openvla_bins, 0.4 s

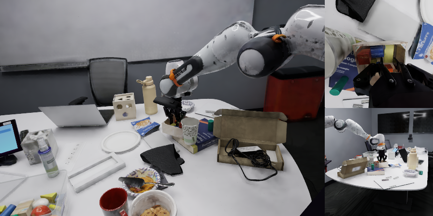R 66 85 1079, 2 89 45, -77 -27 57, 38. Camera 607, -8 -91 -41

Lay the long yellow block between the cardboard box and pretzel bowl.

128 128 128 128 128 128 108
